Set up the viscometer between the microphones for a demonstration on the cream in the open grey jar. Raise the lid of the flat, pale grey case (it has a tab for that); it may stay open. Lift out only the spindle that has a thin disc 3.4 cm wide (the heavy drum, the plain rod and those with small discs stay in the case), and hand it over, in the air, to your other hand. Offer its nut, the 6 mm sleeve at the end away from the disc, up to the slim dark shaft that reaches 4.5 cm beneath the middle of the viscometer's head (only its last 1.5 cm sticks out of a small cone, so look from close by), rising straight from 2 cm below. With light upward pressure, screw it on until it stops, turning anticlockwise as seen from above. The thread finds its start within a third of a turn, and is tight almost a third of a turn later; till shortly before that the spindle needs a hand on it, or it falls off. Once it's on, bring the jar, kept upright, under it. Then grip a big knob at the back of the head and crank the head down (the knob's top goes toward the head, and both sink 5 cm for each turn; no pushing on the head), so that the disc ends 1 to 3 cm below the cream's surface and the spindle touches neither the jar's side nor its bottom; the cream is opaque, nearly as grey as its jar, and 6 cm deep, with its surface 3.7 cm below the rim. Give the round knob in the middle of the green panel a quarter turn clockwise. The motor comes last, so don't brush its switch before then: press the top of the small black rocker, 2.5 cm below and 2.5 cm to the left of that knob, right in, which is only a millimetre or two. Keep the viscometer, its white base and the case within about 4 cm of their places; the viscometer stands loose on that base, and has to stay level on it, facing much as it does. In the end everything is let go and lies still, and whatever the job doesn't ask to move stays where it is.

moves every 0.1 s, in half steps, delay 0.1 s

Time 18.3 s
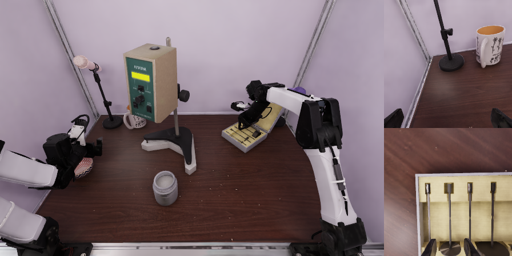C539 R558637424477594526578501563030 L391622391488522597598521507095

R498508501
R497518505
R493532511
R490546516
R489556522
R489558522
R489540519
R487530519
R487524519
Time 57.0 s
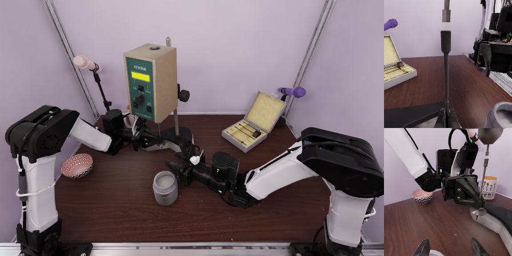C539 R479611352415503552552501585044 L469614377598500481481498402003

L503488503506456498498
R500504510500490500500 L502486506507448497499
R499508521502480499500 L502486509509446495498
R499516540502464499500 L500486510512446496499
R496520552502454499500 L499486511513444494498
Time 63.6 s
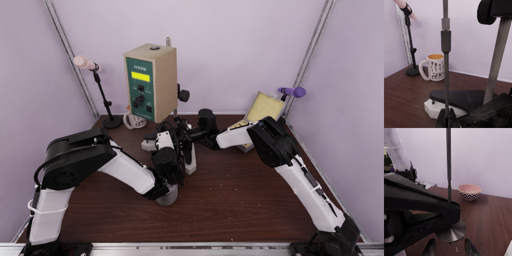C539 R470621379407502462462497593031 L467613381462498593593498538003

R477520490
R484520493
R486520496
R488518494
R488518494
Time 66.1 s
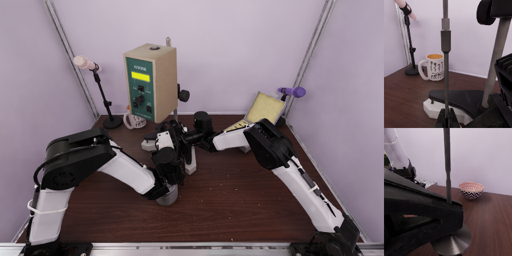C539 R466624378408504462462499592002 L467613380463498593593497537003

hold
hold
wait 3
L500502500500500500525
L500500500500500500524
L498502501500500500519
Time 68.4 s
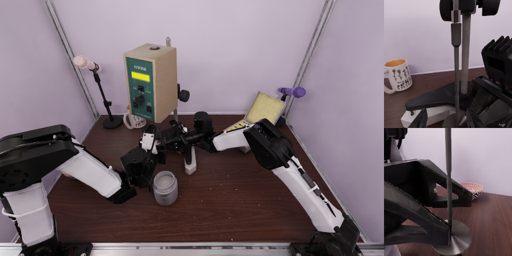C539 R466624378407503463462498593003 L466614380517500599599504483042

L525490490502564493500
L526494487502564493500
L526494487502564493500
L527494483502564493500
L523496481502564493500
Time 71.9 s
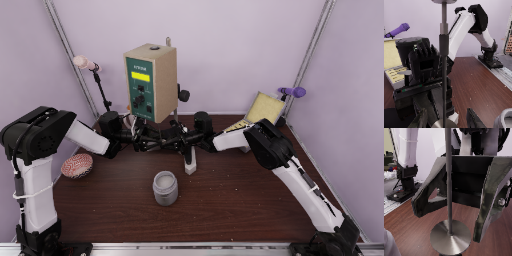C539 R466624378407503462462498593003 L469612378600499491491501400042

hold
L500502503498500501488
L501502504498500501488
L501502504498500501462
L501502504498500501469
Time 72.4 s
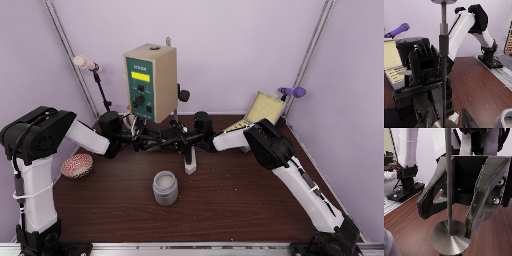C539 R466624378407503462462498593003 L469612378600499491491501400023

L500504503498500501485
hold
hold
hold
hold
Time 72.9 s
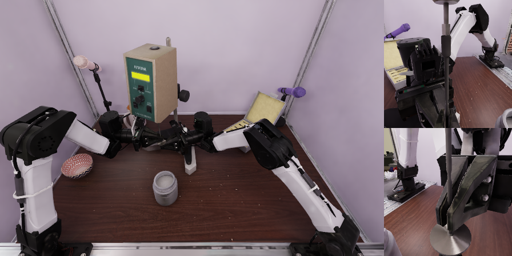C539 R466624377407503462462499593003 L469612379600499491491502400003

hold
hold
hold
R500500500500500500538
R500500500500500500538
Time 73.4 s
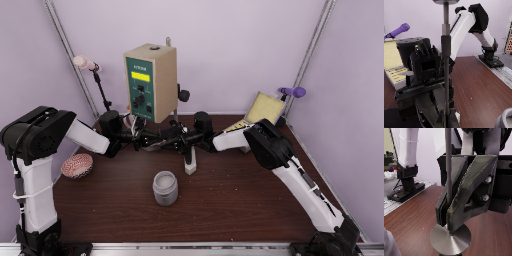C539 R466624378407503462462499593006 L469612379600500491491502400003

R500500500500500500529
R500500500
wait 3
R512498506 L501502502497490500498
R524498511 L500502503497480500498
R542498517 L500500503499468498498
R556498519 L500500503497458500498
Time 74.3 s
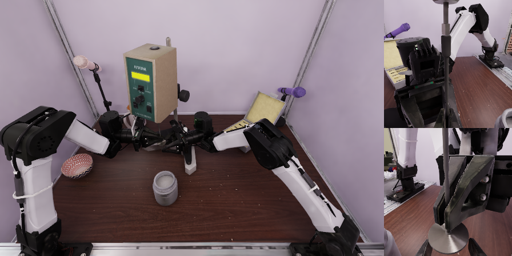C539 R467624378407503463463499593039 L469612378600500493493501400003

R553498514 L500500503499462498498
R548494508501496502505 L499500506502466499498
R538494500503494503505 L499500506502470499498
R533498496503492503500 L499500506502472499498
R529496495503492503500 L500500503502474499498
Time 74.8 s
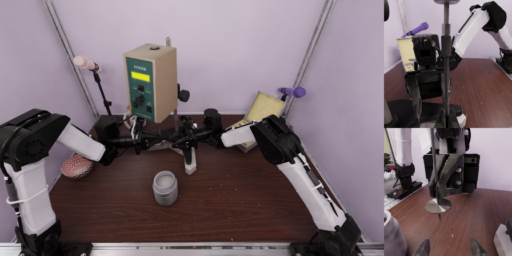C539 R476623384406504466466501594044 L469612379599499512512500401003

R525498493501492502500 L500498503502476499498
R522500492501494502500 L500498503502480499498
R518500493 L498498504502470499498
R515498493 L498498504502458499498
R510498490 L497498505502448499498
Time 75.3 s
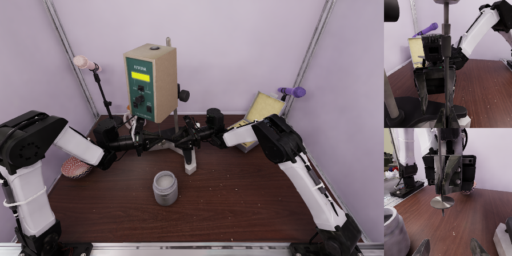C539 R478623384407503465465500594044 L469612379597499523523500403003

R508498488 L496498508502442499498
R507500489 L495498509502442499498
R507500489 L493498511502442499498
R507500492 L492498509502442499498
R503500495 L492498509502440499498
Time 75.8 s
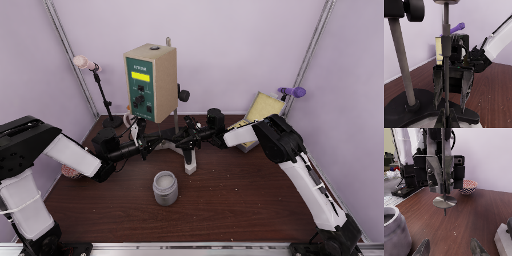C539 R479623383407503463463499593044 L469612379586499552552499414003

L492498509502440499498
L492498509502440499498
L491500508500440500498
L491500508500440500498
L489500509501440502498
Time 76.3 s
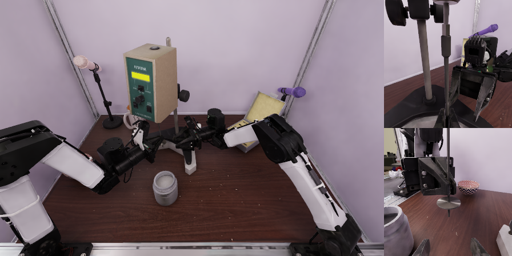C539 R479623383407503462462498593044 L469612380564498577577498436003

R500500500 L500500500500500500498
L500500500500500500498
L505500496500508500498
L504500492
L503500495
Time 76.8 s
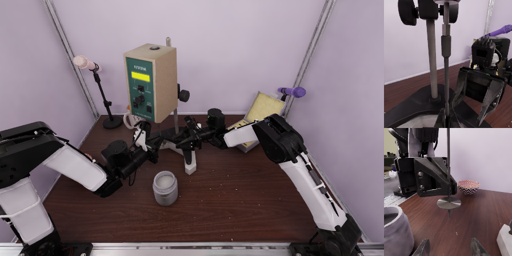C539 R480623383407503462462499593044 L469612380557498582582497443003

L502500493500496503498
L501498494500492503498
L498496494501484504498
L495494497501478507498
L493494498499472506498
L493494498501472504498
L493494498501470504498
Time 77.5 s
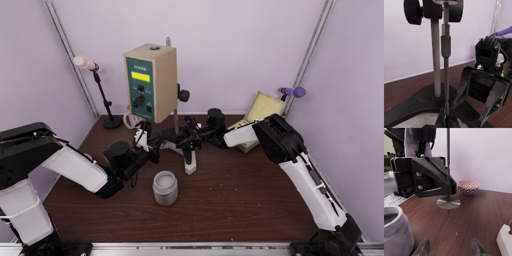C539 R480623383407503462462499593044 L469612380550499586586497450003

L493494498503468503498
L494494499503474503498
L496494498504482502498
L496494498505488503498
L497494497505492503498
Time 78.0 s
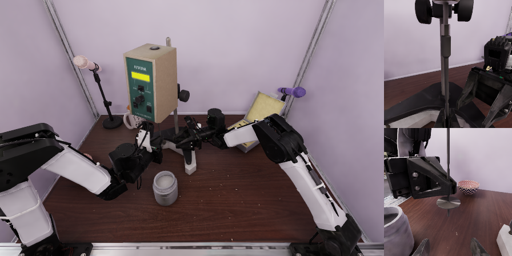C539 R480623383407503462462499593044 L469612380540500592592498460003

L497494497505492503498
L497494497504492502498
L497494497504494502498
L499494498
L500494497
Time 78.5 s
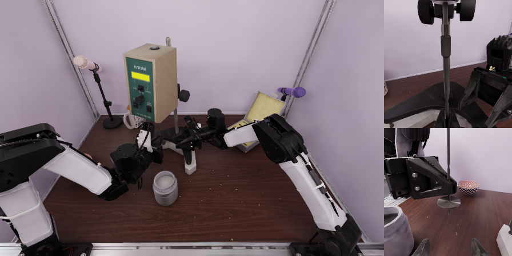C539 R480623383407503462462499593044 L468612380537500593593500463003

L500494497
L502494496
L502494496503502497540
L502494496502502496540
L503492497502502496540
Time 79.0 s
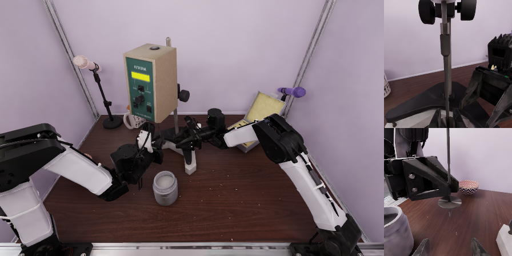C539 R480623383407503463462499593044 L468613380536501593593501464026

L502488499503504495515
L502486499503504495510
L502486499503504495500
L503488497502504496500
L503490497
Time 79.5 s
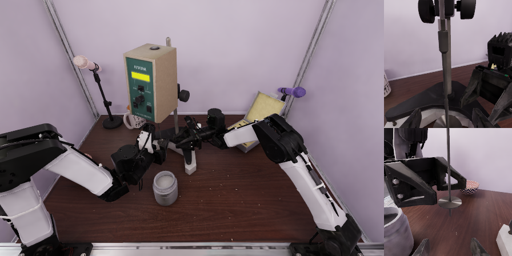C539 R480623383407503463462499593044 L468613380535500594594501465055

L503490497
R507488505496506501500 L495490478
R513474513491514502500 L486490460499500498500
R521456519487524503509 L476488435496500498506
R525438528485532504509 L474484421496498498506
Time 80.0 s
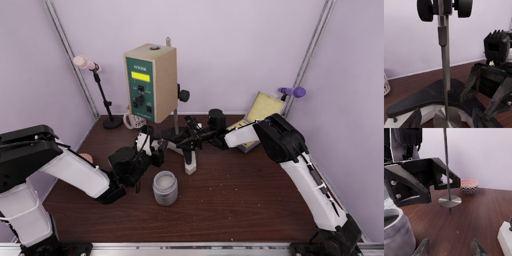C539 R481622383406503465465503594045 L467613376538501592592502462056

R523438528489530506506 L474492436493494501500
R520438530489528506506 L491508441493492498509
R518448529489528506506 L508522440493490495509
R520458528485530504500 L519530431495488491506
R521458529485532504506 L506530425495486494511
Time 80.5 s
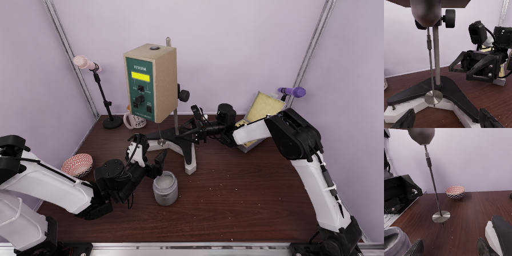C539 R485612387402500481481512598058 L468609360542499591591498458069

R522450531485532504505 L486532429492482496511
R522446534488532504500 L468530428490478500507
R524448532485532504506 L467540434488478504509
R522454534484532503506 L467548440486480509508
R522462534481532502500 L466566445486480514505
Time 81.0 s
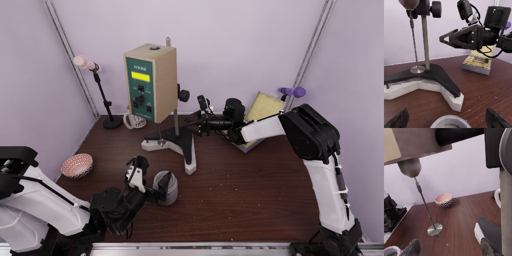C539 R489602390400498499499520598066 L471615343542502591591495458085

R515480529484524500500 L467558465489482514500
R517482527484524500506 L474564467490484516507
R518482529482526499506 L478574466489484519507
R521478529482528499500 L483588457489488522500
R517478525486522501500 L485576466492488522500
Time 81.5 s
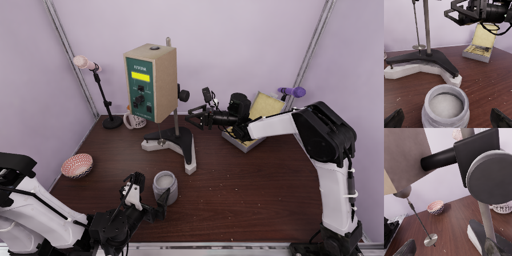C539 R493595394401498515514529595073 L469623333540510591592495461094

R520470528486526501505 L484548487497486515500
R521472529483528501505 L486520501500486510500
R522476531482528499500 L488510507503486507500
R517482525487522500500 L489508506505488509500
R515488524487518500506 L492504506505490509500
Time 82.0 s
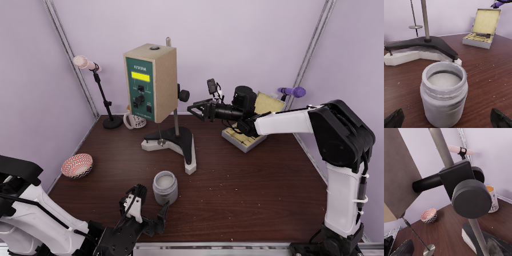C539 R496587397404500529527536589078 L468631329539516591592497461094

R512494524487516500506 L492504506505490509500
R510496522489516499500 L494504505505492509500
R511488520493516501500 L493504503503494507500
R509480518494514502500 L494504502502496506500
R508476517495512504500
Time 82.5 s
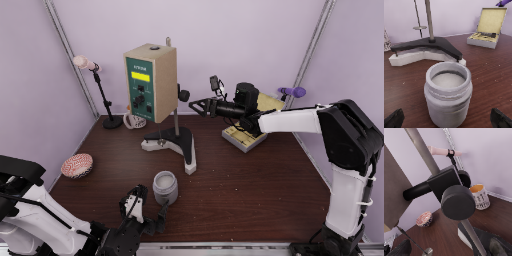C539 R499586399407503538536542583083 L467631330534515593594501465094

R508478517495512504500
R504480515498510504500
R502480512501508504500
R500482510503504503500
R498484510
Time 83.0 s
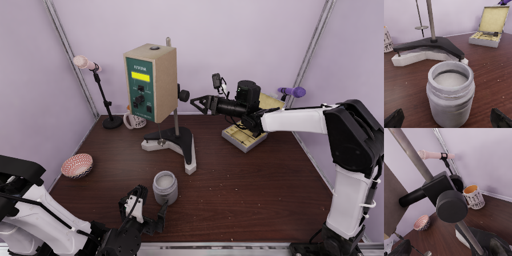C539 R500585401410505543541545579083 L467631330533515593594503466094

R496484508
R495482507505500503500
R495480507507500505500
R495482507505500503500
R497488505
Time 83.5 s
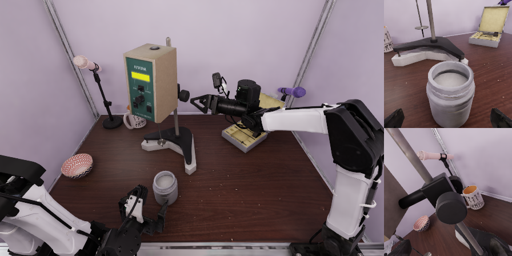C539 R500584401410505544541545579083 L467631330533515593594503466094

R498494504
R498504504
R497506503
R497506503
R498508501
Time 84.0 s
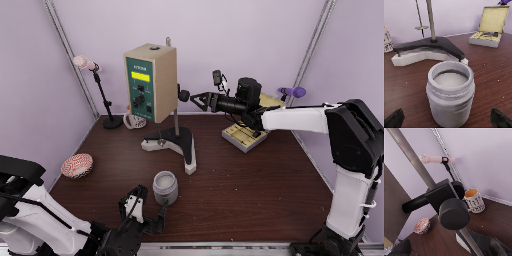C539 R500581401410503544540544580083 L467631330533515593594503466094

R500508503
R500510503
R498510501
R498510501
R498506501
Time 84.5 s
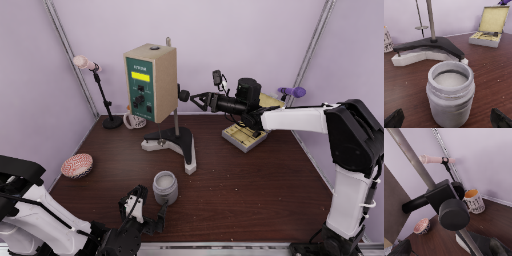C539 R500582402410503544540544580083 L467631330533515593594503466094

hold
hold
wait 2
L509504511
L516506520
L525512537
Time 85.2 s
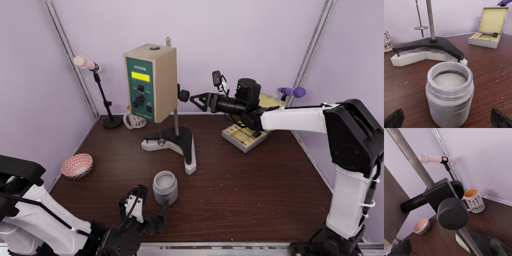C539 R500582402410503544540544580083 L467631330534515593594501466094

L526516548
L521512539
L522506534
L520502530
L518504535
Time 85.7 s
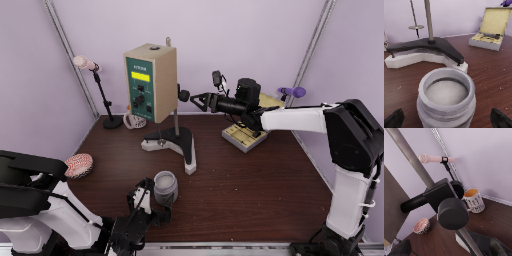C539 R500582402410503544540544580083 L471632337533515593594499467094

L511508527501504504500
L510508522501504504500
L508510519501504507500
L508510522501502507500
L508508522501502507500
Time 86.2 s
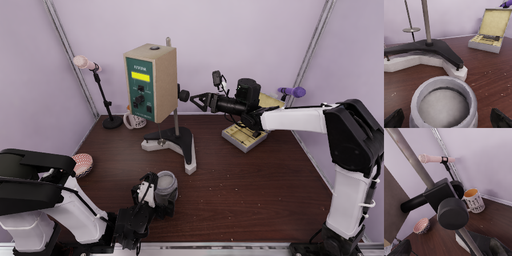C539 R500582402410503544540544580083 L473632341534515593594499466094

L508510522501502507500
L506510521501502507500
L504512517501502507500
L503512510501502507500
L501510507499500506500
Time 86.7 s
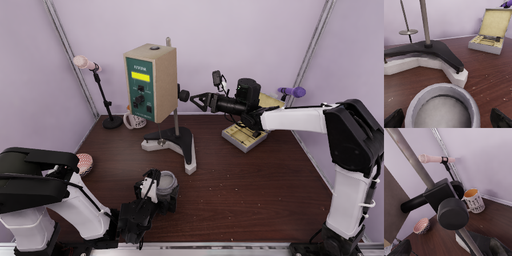C539 R500582402410503544540544580083 L475632344534515593594499466094

L499510506
L499510506
L498512507501500507500
L497512505501500507500
L498510504
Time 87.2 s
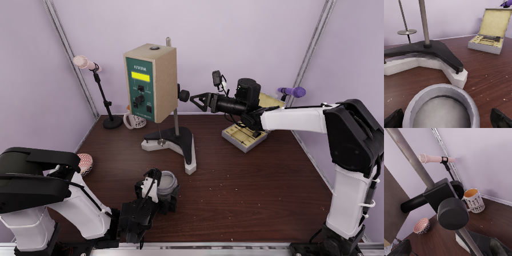C539 R500582402410503544540544580083 L475632345534515593594500466094

hold
hold
hold
hold
L500498500499500498492
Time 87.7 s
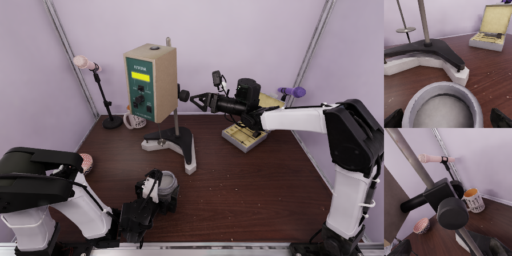C539 R500582402410503544540545580083 L475633345534516593594502465094

L498498501499500498492
L498500501499500498484
L498500501500500500484
L499500498500500500484
L500500497500500500485
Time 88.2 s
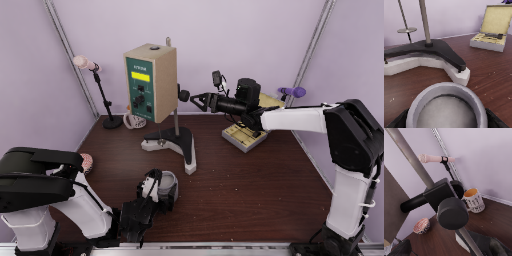C539 R500582402410503544540545580083 L474633345533515593594502466076

L500500497500500500492
L500500497500502500492
L500492497500502500492
L500484497
L495478519
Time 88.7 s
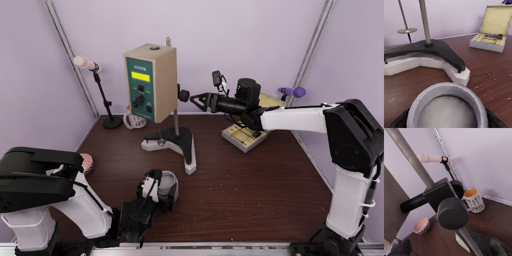C539 R500582402410503544540545580083 L474633345534515593594501466075

L492472540
L484474567
L481476582
L484476585
L488478584505502496490
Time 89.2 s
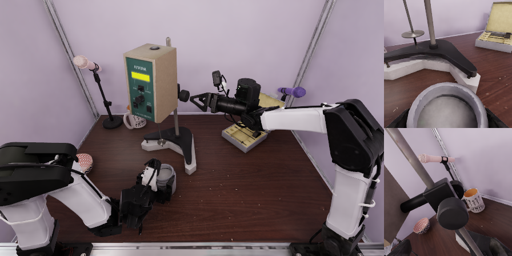C539 R500582402410503544540545580083 L471633355532518593594502467075

L500478557505504496490
L506480552506504495490
L511480548506506495490
L506480555507504492490
L504480543506502495490
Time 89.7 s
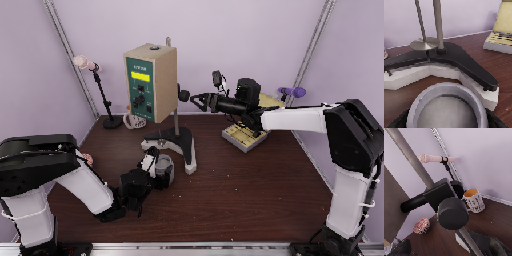C539 R500582402410503544540545580083 L469633366533519593594502466075

L503482536506502495490
L507482531506502495490
L504482533506502495490
L501482533506500495490
L501482530506500495490
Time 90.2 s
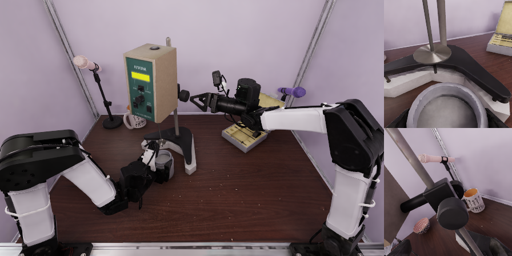C539 R500582402410503544540545580083 L468633372534519592594502465075

L500482528507500497490
L500482528507500497490
L501482527507500497490
L502482522506498495490
L503482516506498495490
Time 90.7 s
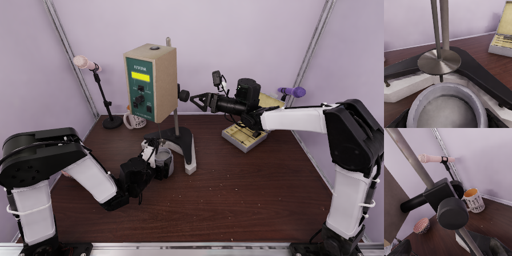C539 R500582402410503544540545580083 L468633375534519592594501465075

L503482513505498496490
L502482512506498495490
L502482512507498497490
L502482512507498497490
L502482512505498496490
L502484509505498496490
L502484506505498496490
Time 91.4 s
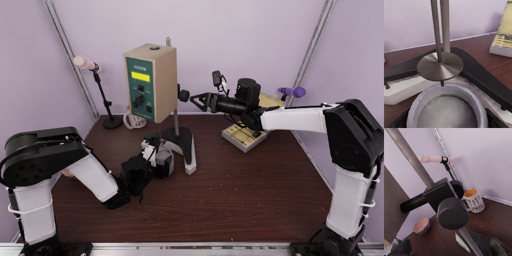C539 R500582402410503544540545580083 L468633377534519592594502465075

L503484503505500496490
L503484503505500493490
L501484502505500493490
L501484502505500493490
L501484502505500493490
L501486502503500495490
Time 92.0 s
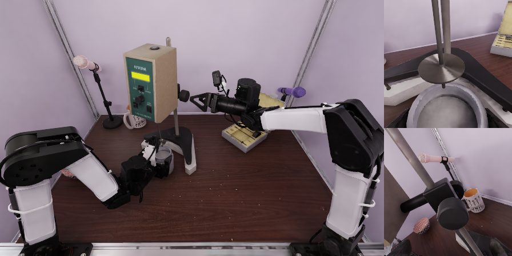C539 R500582402410503544540545580083 L468632377534519592594502465075

L501488502
L501492502
L501494502
L500494500
L500496500
L502496499
L502496499
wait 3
L501496504
L503496510
L502496509
